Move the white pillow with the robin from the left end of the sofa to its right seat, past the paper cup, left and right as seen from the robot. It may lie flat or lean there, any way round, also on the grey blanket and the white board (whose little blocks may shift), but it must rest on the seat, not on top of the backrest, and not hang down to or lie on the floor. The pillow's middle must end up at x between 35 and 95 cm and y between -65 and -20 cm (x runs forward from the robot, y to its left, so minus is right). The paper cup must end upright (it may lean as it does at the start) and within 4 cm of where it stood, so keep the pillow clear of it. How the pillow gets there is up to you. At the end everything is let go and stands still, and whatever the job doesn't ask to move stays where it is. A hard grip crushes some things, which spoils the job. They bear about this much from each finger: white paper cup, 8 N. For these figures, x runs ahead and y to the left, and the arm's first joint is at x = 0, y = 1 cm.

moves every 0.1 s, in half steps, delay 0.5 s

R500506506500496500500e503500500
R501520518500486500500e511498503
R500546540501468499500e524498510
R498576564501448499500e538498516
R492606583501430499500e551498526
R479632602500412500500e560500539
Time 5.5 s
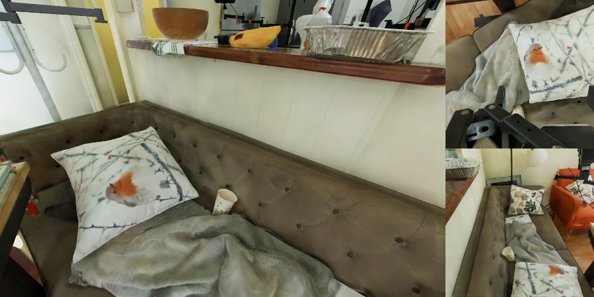C534 R428489363482597483457508590088e352417295

R461654617500396500500e563502553
R438672625501382501500e562506568
R411686629500368503500e554512581
R381696625499358504500e543518592
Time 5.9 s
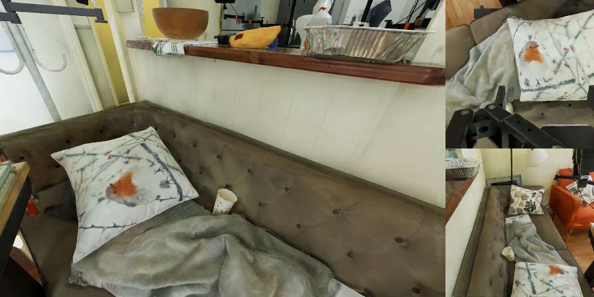C534 R427497372486597481439507579088e356417298

R353700613499352507500e527524602
R327700594499348507500e510530608
R307696572498346510500e490536607
R296686543497348511500e471538604
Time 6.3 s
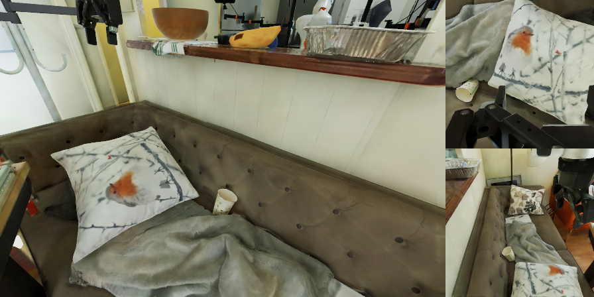C534 R417522391497597477406505534088e364418307

R295672514496352510500e455542597
R305656490494360511500e444542586
R322638470496370513500e440542573
R346618457496386513500e440538559
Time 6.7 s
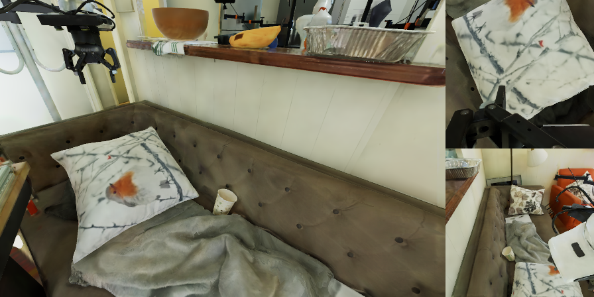C534 R390553408510598480409501458088e367422322

R376594454497404511500e446532545
R410570460499424507500e454526531
R445544473500448506500e469516517
R479520490501468504500e484506507
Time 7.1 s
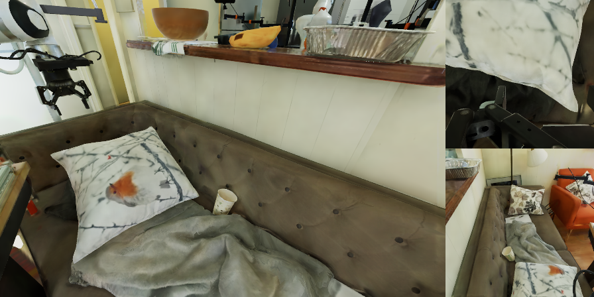C534 R355579407515598487461494408088e360428336

R499504501503482503500
R508496506504490501500
R507494504503494500500
R506496503
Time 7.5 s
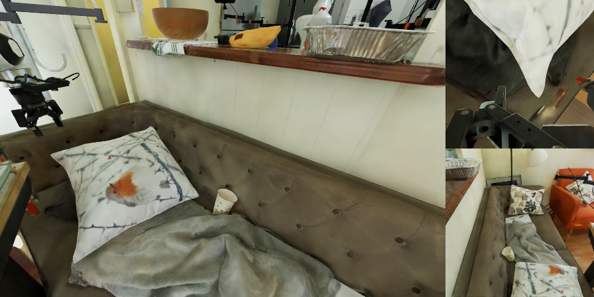C534 R337592400515598490502490401088e353433343

R503496503
R503496503
R503496500
R501496499
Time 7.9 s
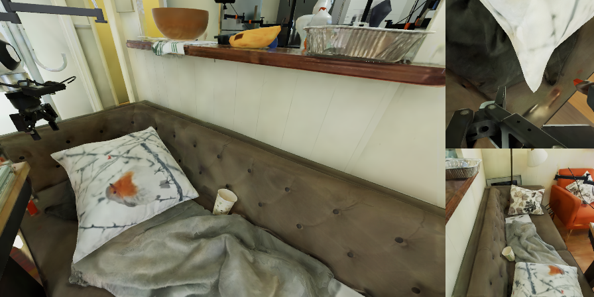C534 R336593400514599491508490401088e352434344

R500496497
R501494499
R501494499
R501494499
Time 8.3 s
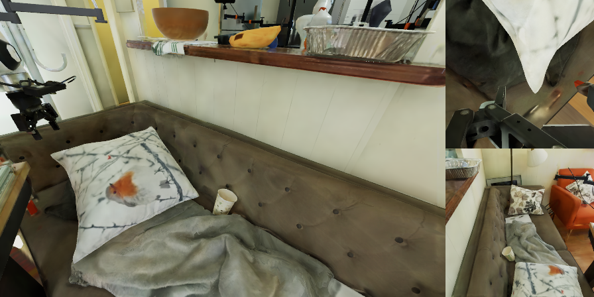C534 R337593400514599492510490401088e352434344

hold
hold
hold
hold
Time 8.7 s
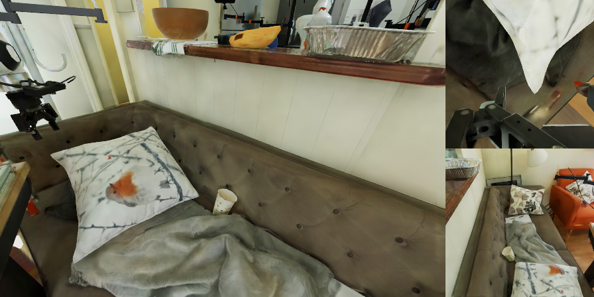C534 R337593400515599492510491401088e351433344

hold
R499510499492498497500
R497520500483494494500
R496534499470492490500
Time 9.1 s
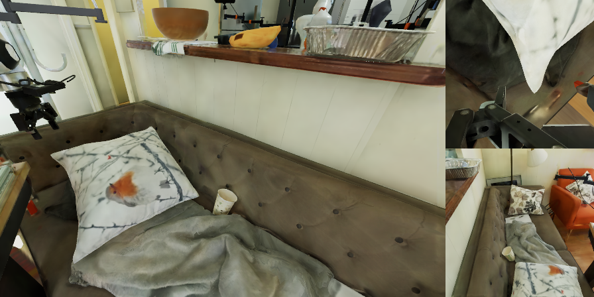C534 R337592400514599493510491401088e352433344

R489546503462490487500
R483560508456490487500
R479568510453490487500
R477572511451490487500
R476574510449490488500
R473574510449490488500
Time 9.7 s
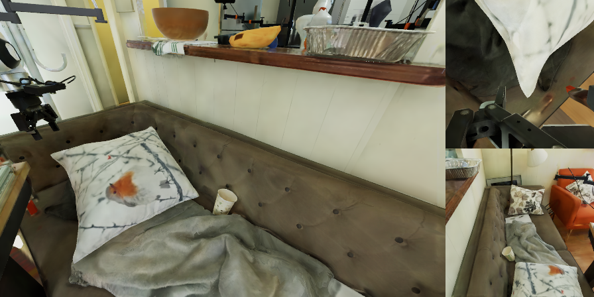C534 R338594398520597484514481403088e351435346

R472574508449490488500
R473576501449488488500
R476580496449488488500
R485578484455488491500
